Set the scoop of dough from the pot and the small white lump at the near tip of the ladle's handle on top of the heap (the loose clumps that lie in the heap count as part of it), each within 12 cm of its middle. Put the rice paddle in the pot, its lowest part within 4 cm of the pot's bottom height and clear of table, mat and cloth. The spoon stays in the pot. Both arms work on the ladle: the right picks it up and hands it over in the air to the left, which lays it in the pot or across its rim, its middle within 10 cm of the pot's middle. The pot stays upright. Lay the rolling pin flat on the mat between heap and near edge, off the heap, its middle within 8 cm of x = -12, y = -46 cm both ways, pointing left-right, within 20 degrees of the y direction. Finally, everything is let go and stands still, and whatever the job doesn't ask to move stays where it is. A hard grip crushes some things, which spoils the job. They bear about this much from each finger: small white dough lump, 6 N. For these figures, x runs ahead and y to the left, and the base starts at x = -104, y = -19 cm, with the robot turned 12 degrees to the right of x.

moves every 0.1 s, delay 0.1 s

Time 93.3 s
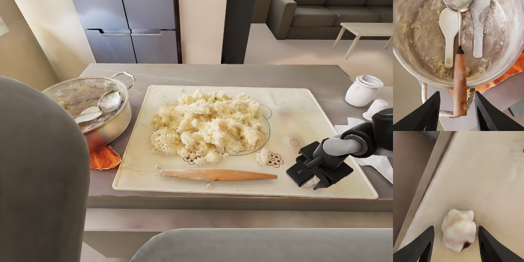C546 R577619318499600499454500589047e611509260 L386568346525586545587500450038e415505247

R499503502
R499503502
R499503502
R499502502
R499502502
R499503502
R499501502
R499499502
R499499502500499499495
R499499502500499499495
R499499501500500499495
R499499501500500500495
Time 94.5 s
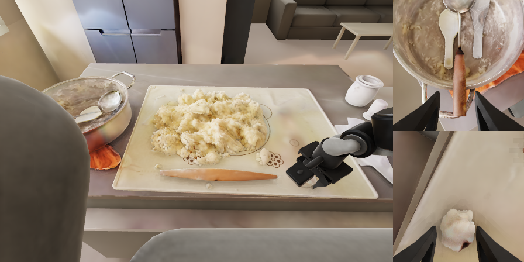C546 R577619318499600499454500589042e611509260 L387568346525586545587500450038e415505247

R499499501500500500495
R498499500500500500495
R499499500500500500495
R499499500500500500495
R499499500500500500495
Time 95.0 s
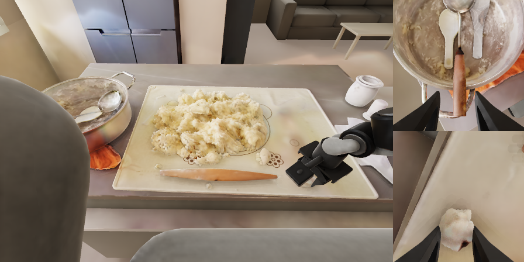C546 R577619319499600499454500589031e611509260 L387568346525586545587500450038e415505247

R499499500500500500495
hold
hold
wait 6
R499492500
R499486500
